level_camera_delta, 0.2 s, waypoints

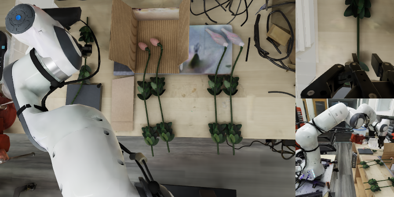R -355 781 252, -6 100 8, 100 6 -1, 29. Camera 865, -15 98 12, 99 15 0

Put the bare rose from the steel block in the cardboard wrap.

R494550512501500501500
